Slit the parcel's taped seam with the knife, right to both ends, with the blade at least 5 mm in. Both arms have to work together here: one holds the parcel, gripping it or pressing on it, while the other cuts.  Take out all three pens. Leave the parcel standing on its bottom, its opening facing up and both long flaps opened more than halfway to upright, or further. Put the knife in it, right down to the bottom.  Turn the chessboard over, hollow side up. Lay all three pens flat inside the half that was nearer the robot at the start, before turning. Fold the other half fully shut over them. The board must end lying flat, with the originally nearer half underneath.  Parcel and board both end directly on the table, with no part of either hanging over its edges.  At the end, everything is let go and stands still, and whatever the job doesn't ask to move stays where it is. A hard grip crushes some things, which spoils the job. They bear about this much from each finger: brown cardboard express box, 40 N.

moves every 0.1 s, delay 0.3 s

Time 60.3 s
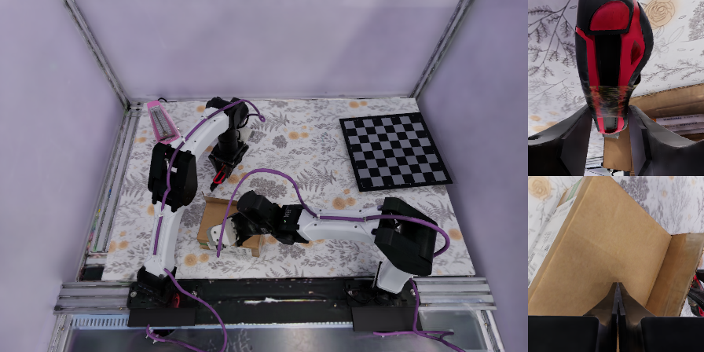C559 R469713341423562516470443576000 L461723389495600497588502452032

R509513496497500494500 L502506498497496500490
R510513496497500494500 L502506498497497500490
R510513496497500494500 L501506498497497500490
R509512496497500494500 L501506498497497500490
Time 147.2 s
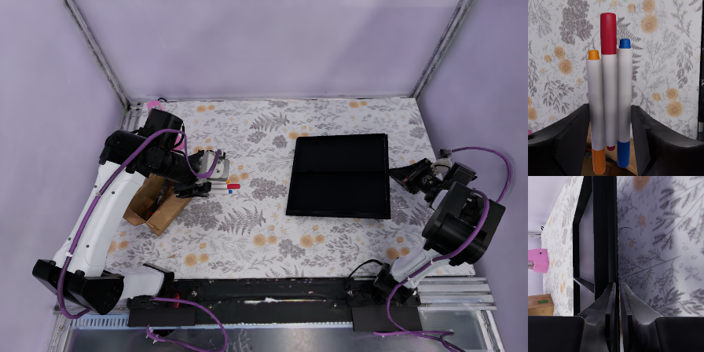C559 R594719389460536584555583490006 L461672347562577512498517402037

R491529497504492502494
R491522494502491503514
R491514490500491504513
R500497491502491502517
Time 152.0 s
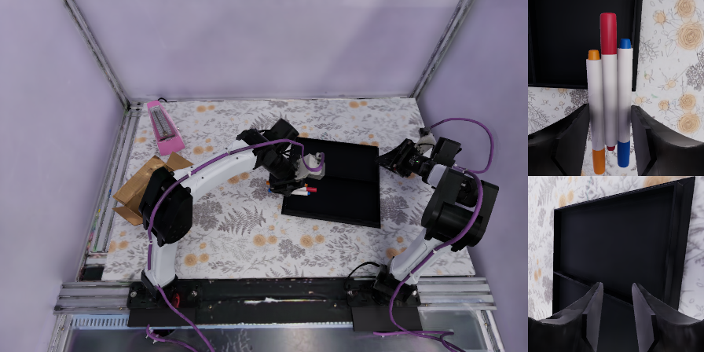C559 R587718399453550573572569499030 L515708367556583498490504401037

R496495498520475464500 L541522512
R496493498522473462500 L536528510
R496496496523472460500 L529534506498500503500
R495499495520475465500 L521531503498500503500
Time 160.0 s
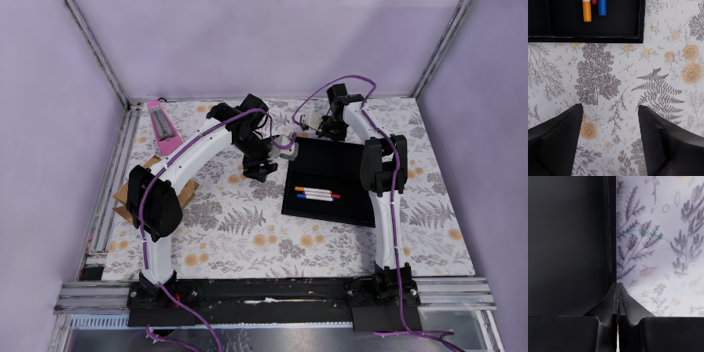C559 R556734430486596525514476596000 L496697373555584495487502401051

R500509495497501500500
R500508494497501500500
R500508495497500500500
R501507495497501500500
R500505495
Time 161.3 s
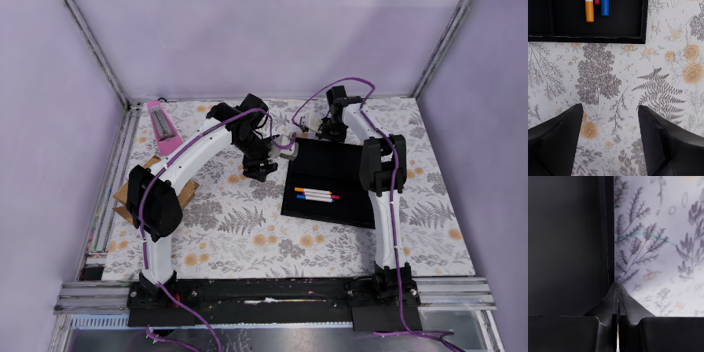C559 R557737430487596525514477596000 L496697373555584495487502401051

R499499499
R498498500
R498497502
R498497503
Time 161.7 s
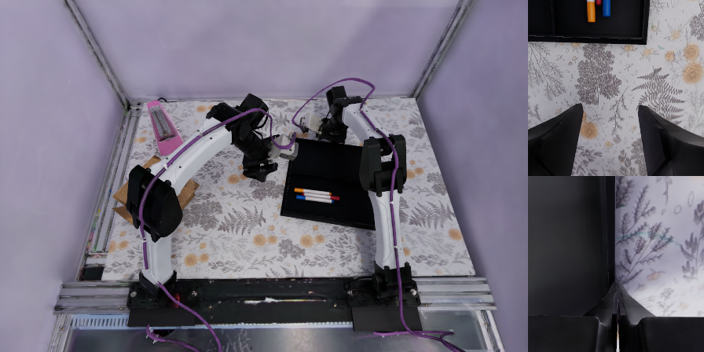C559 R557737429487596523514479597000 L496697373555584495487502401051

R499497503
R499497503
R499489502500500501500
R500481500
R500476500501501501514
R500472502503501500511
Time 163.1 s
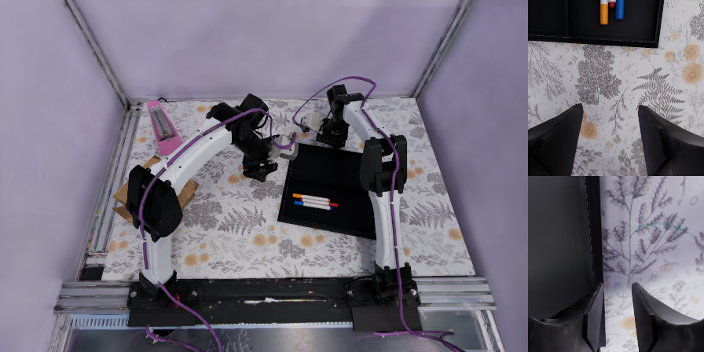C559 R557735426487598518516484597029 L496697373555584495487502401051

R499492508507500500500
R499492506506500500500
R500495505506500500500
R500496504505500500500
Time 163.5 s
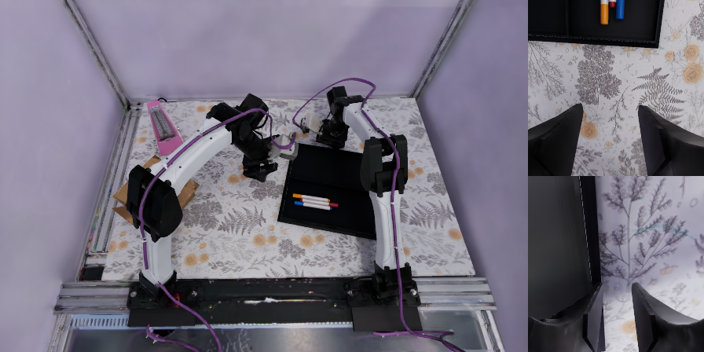C559 R557736426487597520517483597029 L496697373555584495487502401051

R500497502504500499500
R500497502503500499500
R500497502503500499500
R500497502503500499500
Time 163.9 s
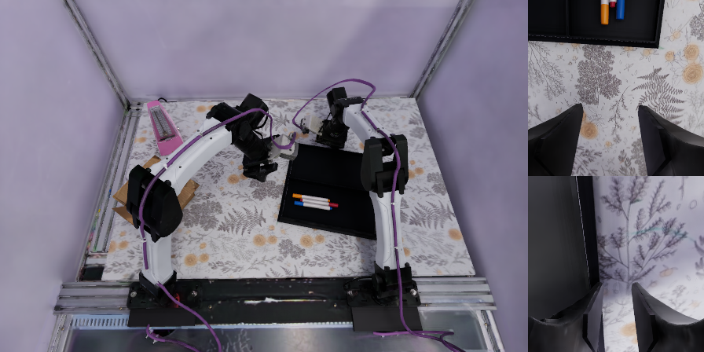C559 R557737426487597521517481597029 L496697373555584495487502401051

R500497502503500499500
R500497502503500499500
R500497502503500499500
R500497502
R500497502
R501497502
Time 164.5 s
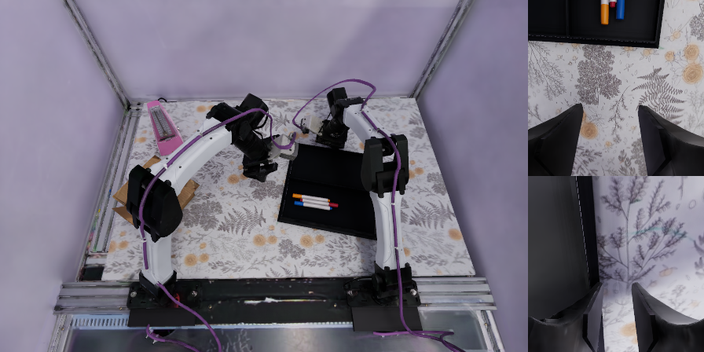C559 R557737426486597522517481597029 L496697373555584495487502401051

R501498501
R501498501
R501498501
R501498501
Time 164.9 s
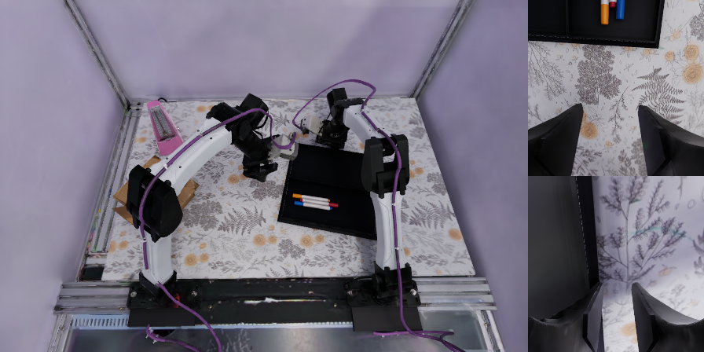C559 R557737426487596523517480596029 L496697373555584495487502401051

R501498501
R500498501
R501498501
R501487497498500500500
R503475492496500499500
R502462498499500500500
R500451507503500501500
R499460510504500501500
R499470511505500501500
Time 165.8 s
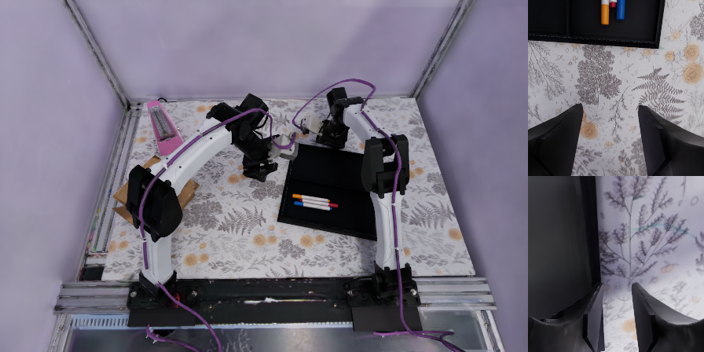C559 R557735425488597520516482597029 L496697373555584495487502401051

R500484509504500501500
R500491507503500501500
R497493507506501502500
R494495506509503502500
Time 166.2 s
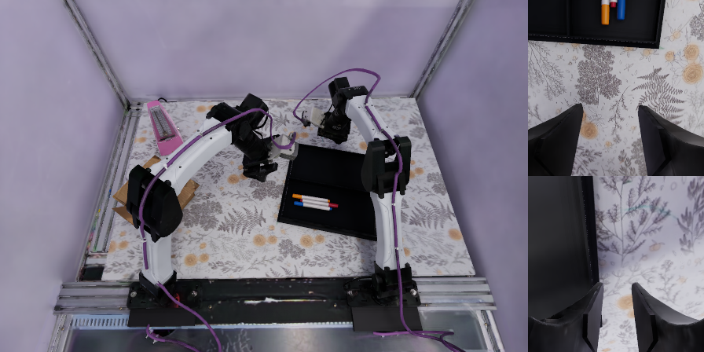C559 R557726425488597520517483597029 L496697373555584495487502401051

R493497503508503502500
R493492503508502502500
R494485509510501501500
R496485508509501501500
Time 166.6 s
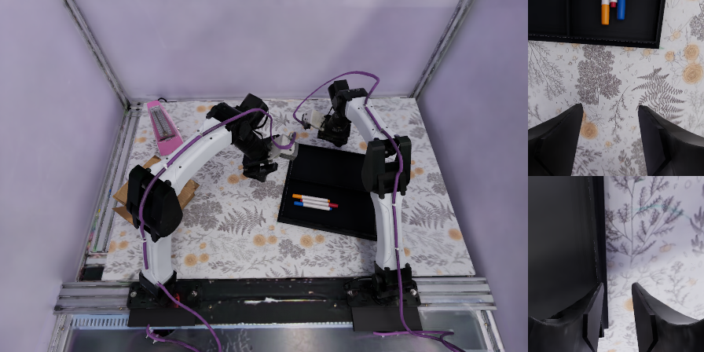C559 R557730421489598516518486597029 L496697373555584495487502401051

R498487506508501501500
R498488505507500501500
R498489505506500501500
R498487508507500501500
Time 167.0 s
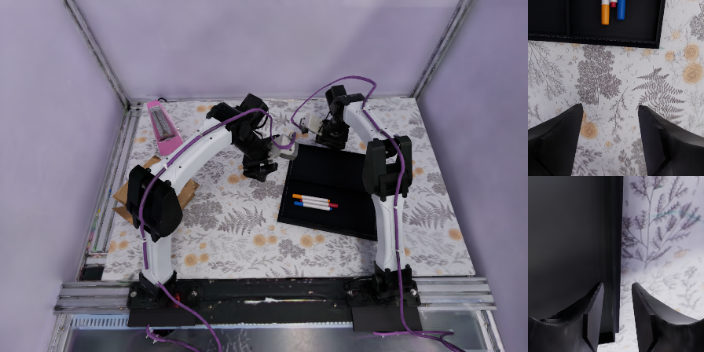C559 R555730420488598518519485597029 L496697373555584495487502401051

R498486510507500501500
R498486511507500501500
R499486511507500501500
R499486511507500501500
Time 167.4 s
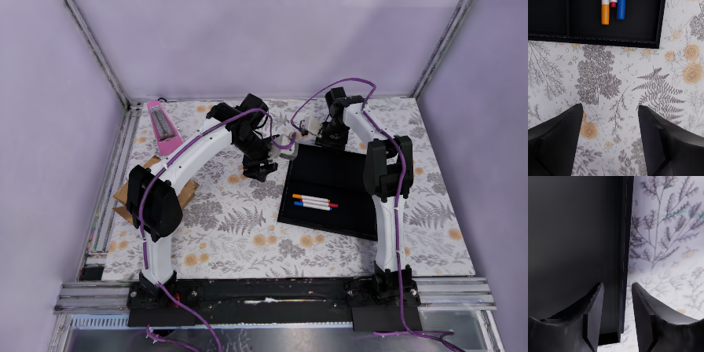C559 R555730418488598517519486597029 L496697373555584495487502401051

R499486511507500501500
R499487510507500501500
R499490508505500500500
R500496504
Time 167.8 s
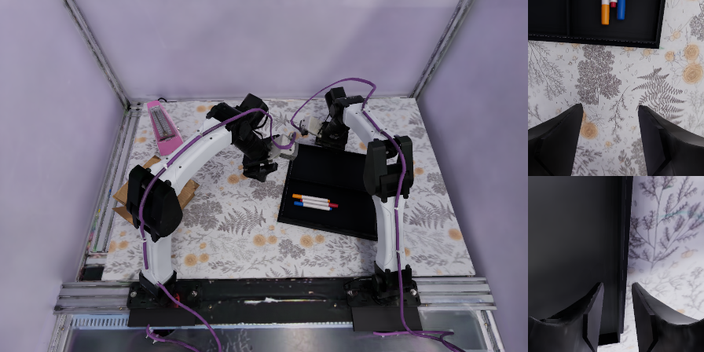C559 R555730418488598518519485597029 L496697373555584495487502401051

R500501502
R500503500
R500503500
R500503500
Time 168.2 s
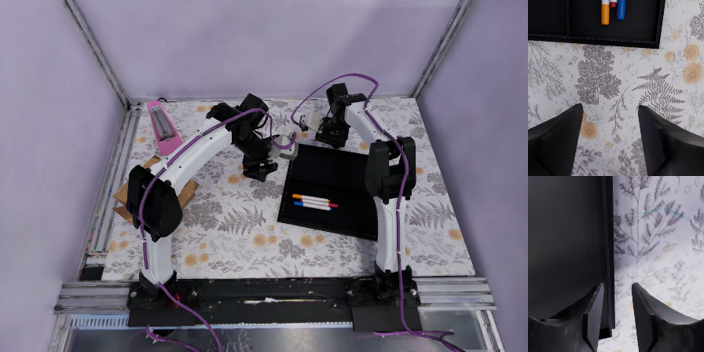C559 R555726421487596524519479596029 L496697373555584495487502401051

R500503500
R500503500
R500503500
R500503500
R500503500
R500503500
R500509502501500500500
R499515504502501501500
R499515504
R500520500
R500521498
R501522496
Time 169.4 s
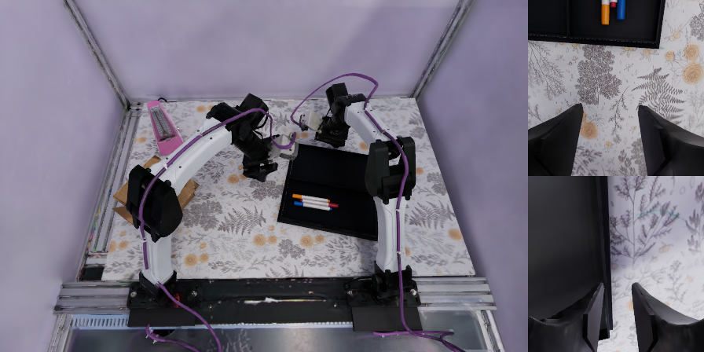C559 R555727422487596526519477595029 L496697373555584495487502401051

R501519496
R500517497498500500500
R501516496
R501518495
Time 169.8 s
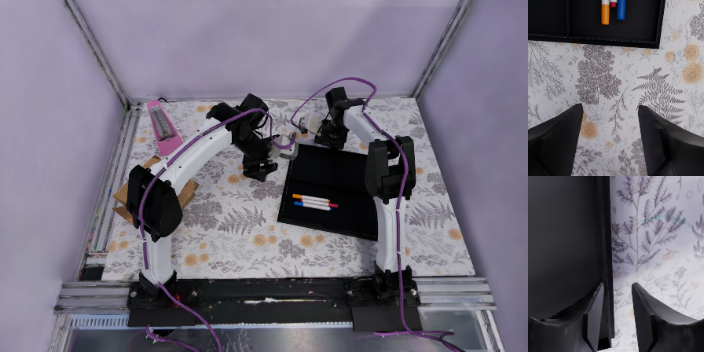C559 R555731421487596526520477595029 L496697373555584495487502401051

R501520494497500500500
R501519493497500499500
R501516495497500500500
R501514494
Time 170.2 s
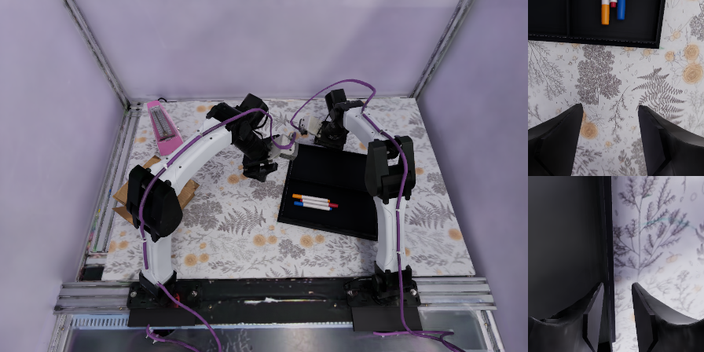C559 R555732422487596526520477595029 L496697373555584495487502401051

R501513495
R501512495
R501512495
R501511495
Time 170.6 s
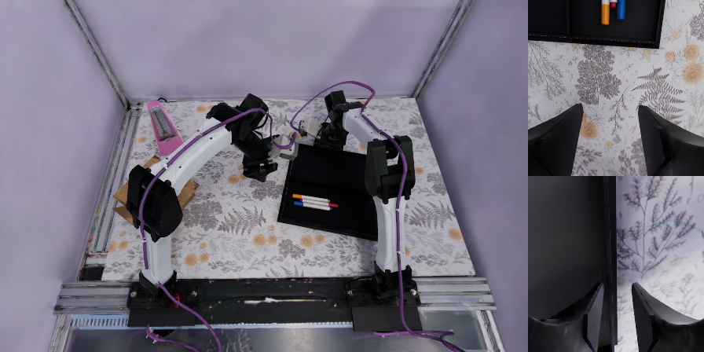C559 R555733421487596525520477595029 L496697373555584495487502401051

R501508496
R500504499
hold
hold
hold
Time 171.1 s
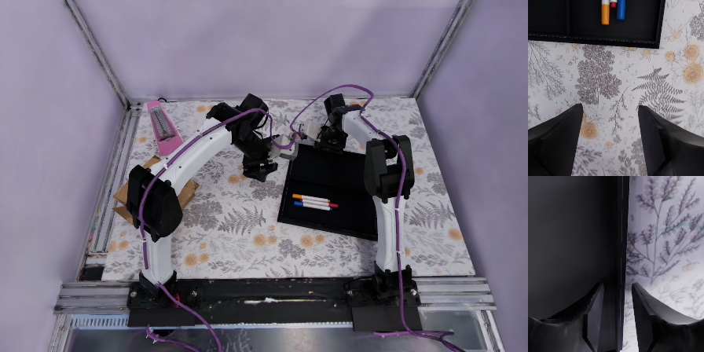C559 R555736420488597523519480596029 L496697373555584495487502401051

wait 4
R499499501
R499499501
hold
R499500501500500500481
R499501501501500500481
R499502501500500500476
R500502500500500500489
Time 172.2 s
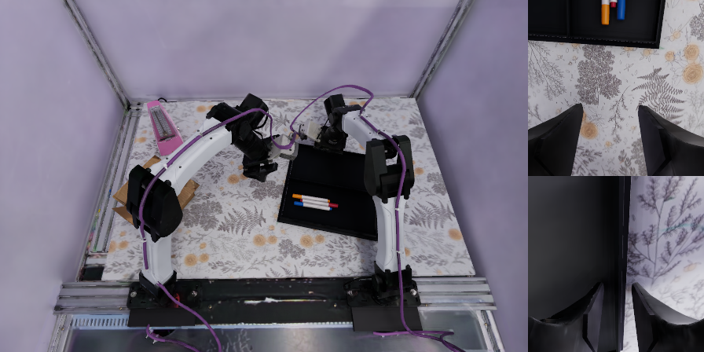C559 R555737420488597523519480596027 L496697373555584495487502401051

R501502499499500499495
R501502499499500499495
R501501499499500499495
R501501499
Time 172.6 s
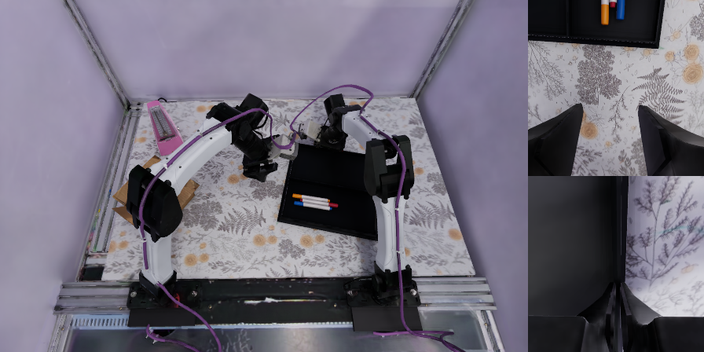C559 R555737420487596524520479596006 L496697373555584495487502401051

R501501499
R501501499
R501501499
R501501499
hold
R501501499
R501501499
R501501499
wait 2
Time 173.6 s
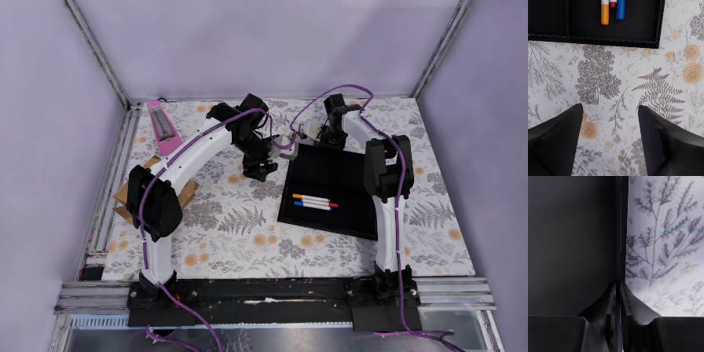C559 R555737420487596523520479596006 L496697373555584495487502401051

hold
R502489503503500499495
R502477507505500498495
R501465506513500497495
R500454506520501496495
R500445503528501494495
R499437502532501494495
R499435501534501493495
R499436501535501493495
R499439499536502494496
R499441497536502494496
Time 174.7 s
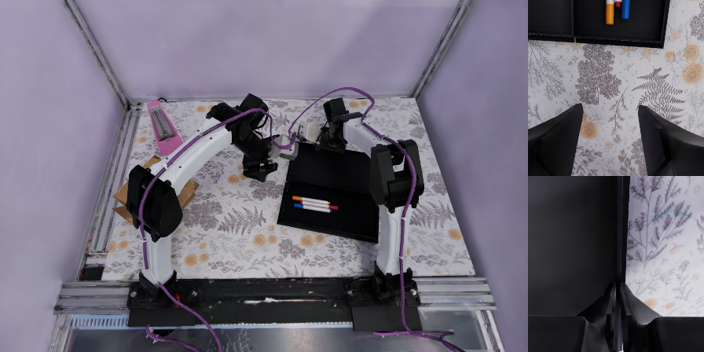C559 R554730418491592539518463591006 L496697373555584495487502401051

R498442494536502494496
R498443492536501494496
R497445488536501494496
R497446485536502494496
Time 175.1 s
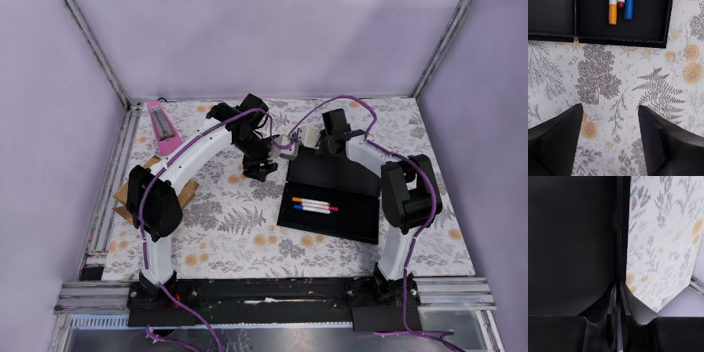C559 R554718413497576564515437576005 L496697373555584495487502401051

R496449481536502494496
R496451478536502494496
R496454477535502495496
R496458478532501496496
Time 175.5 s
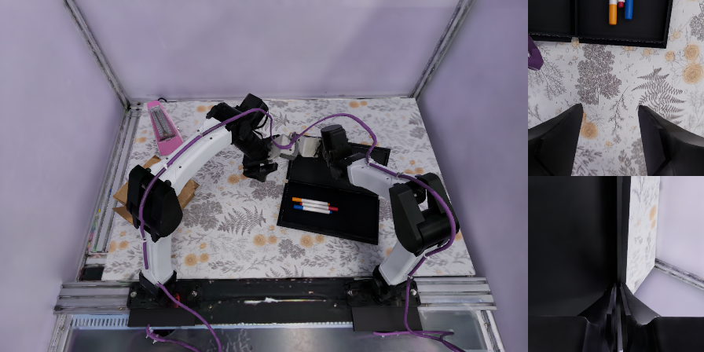C559 R553710408500559581512420558005 L496697373555584495487502401051

R497463481528501497496
R497470484523501498496
R497475486518500498496
R497479488515499499496
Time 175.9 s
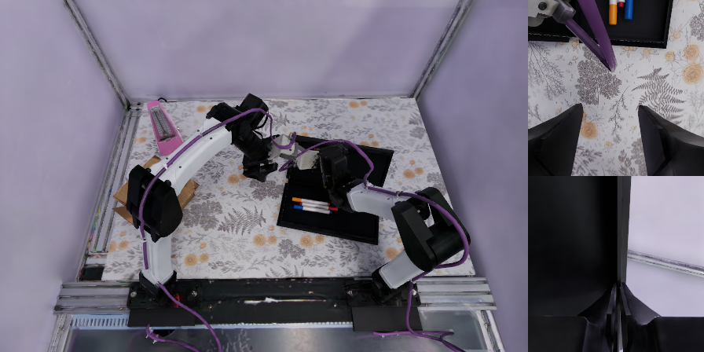C559 R551704401503535594507407535005 L496697373555584495487502401051

R498483489513499499496
R497485489512499499496
R497488489510499499496
R497490489509499499496
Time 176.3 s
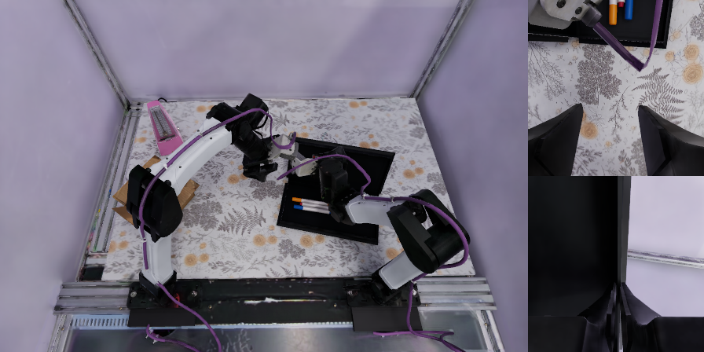C559 R550701397504523597504403522005 L496697373555584495487502401051

R498491490508499499496
R498492492506498499496
R498493494505498500496
R499493495504498500496
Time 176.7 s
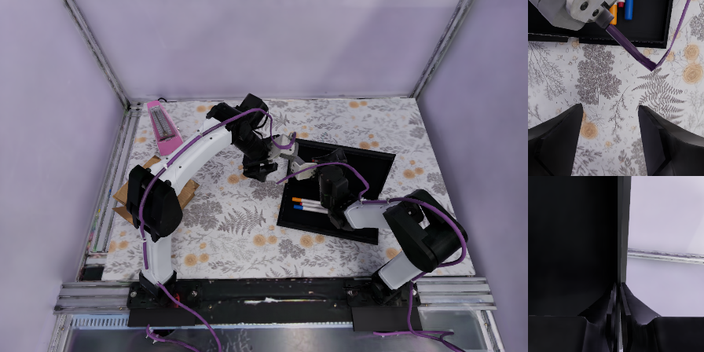C559 R550700395504517599503401516005 L496697373555584495487502401051

R499493496504498500496
R499494496503498500496
R499494497503499500496
R499494498
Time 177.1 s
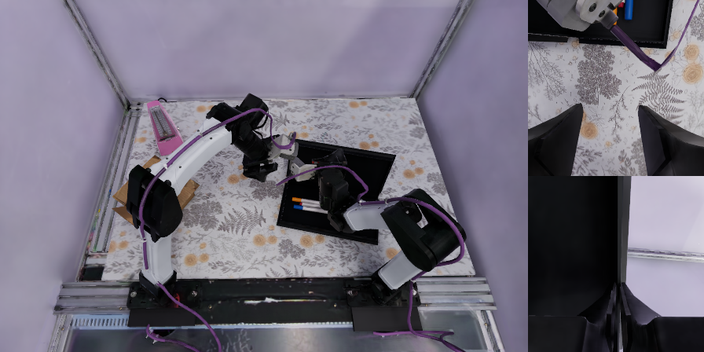C559 R550700395504515599503401515005 L496697373555584495487502401051

R500495498
R500495499
R500496500
R500496500
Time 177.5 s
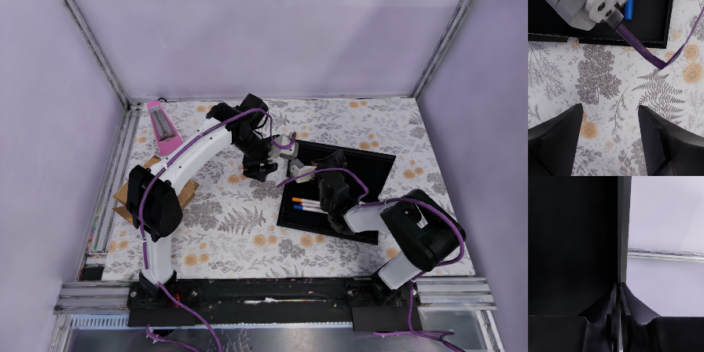C559 R550700394504513599502401513005 L496697373555584495487502401051

R500496500
R500496500
R500496500
R500496500
R500496501
R500497501
R500497501
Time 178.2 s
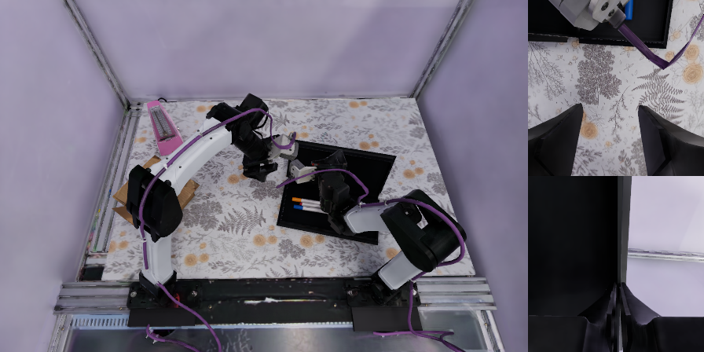C559 R550700394503513599502401513005 L496697373555584495487502401051

R500497501
R500493494504501501508
R500490488507502501500
R498491481507502500500
R498493478507502501500
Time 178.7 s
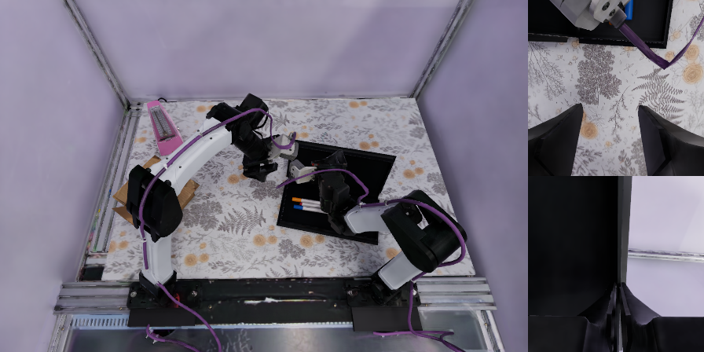C559 R550700394503513599502401513005 L496697373555584495487502401051

R498495478506502502500
R499498478504502502500
R499499478503502502500
R499500478503503503500
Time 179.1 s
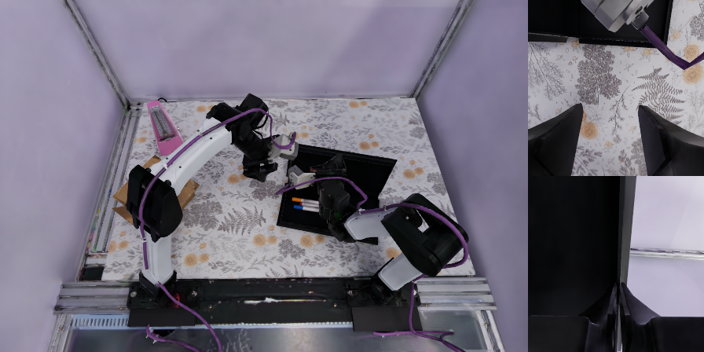C559 R548698388503509600499400509004 L496697373555584495487502401051

R501501478502504503500
R501501478502504503500
R501503477502503503500
R501504477502504504500
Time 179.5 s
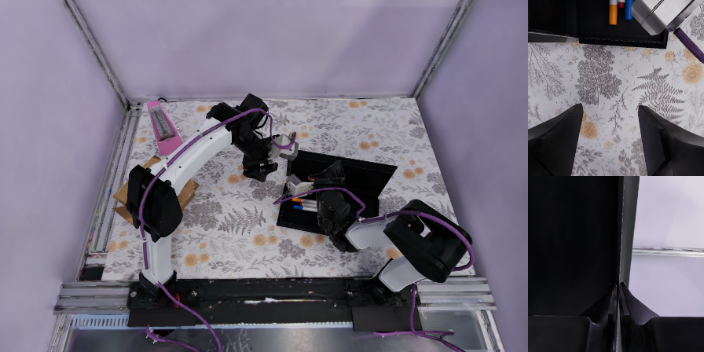C559 R547698382502506600499400506004 L496697373555584495487502401051

R502507478502504504500
R502509478500504503500
R504508485500504503500
R505510486499505503508
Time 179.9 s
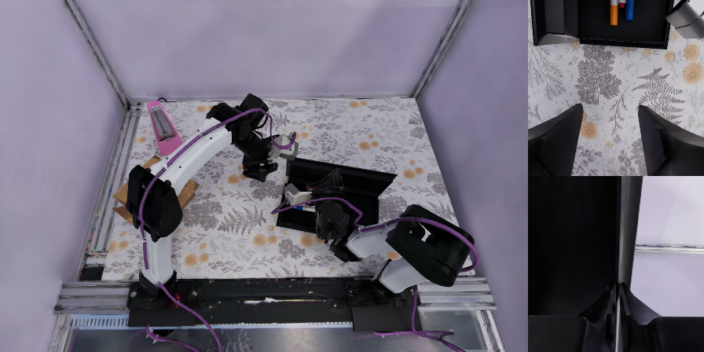C559 R545698375501505600498400505006 L496697373555584495487502401051

R505511487498505503500
R505513486497504502500
R506513489497504502500
R505512490497503502500
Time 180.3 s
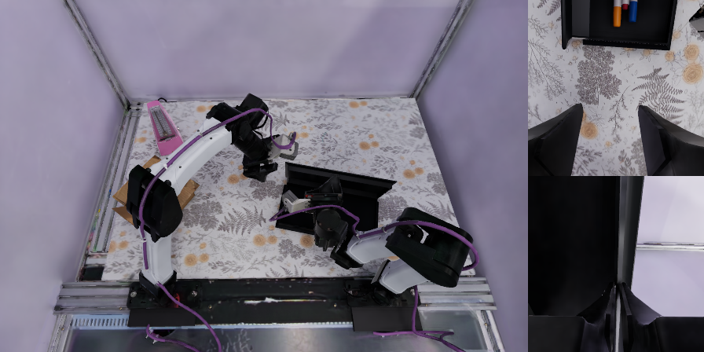C559 R544699371501504600499400504006 L496697373555584495487502401051

R504512490497503502500
R503513489497502502508
R502513489496502501500
R502512491496502501500
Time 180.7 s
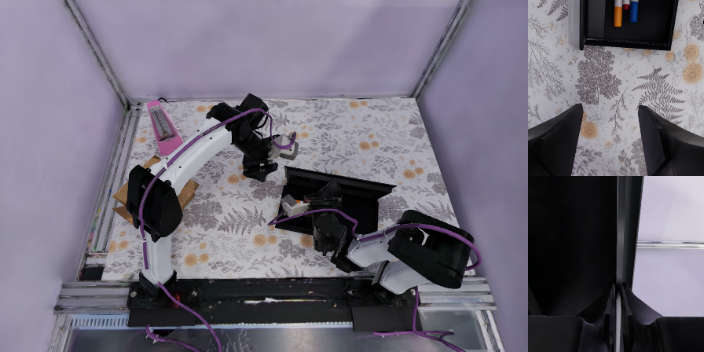C559 R543699368501504600500400504007 L496697373555584495487502401051

R503511494497502501500
R504511496497502500500
R505511498498503500500
R505511498498503500500
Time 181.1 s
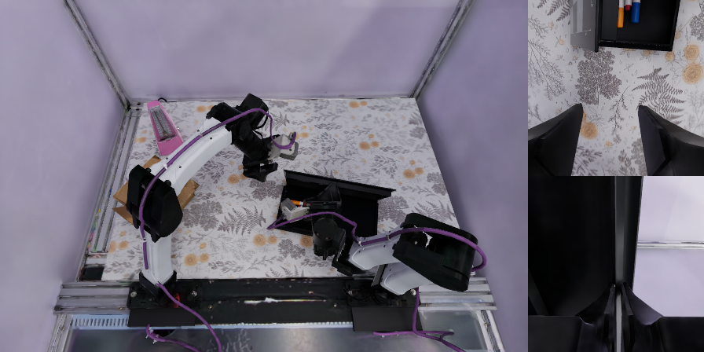C559 R542700365500506600501400506008 L496697373555584495487502401051

R505510498498503500500
R504510498498503500500
R505510498498502500500
R505509499498502500500
R505509500498502499500
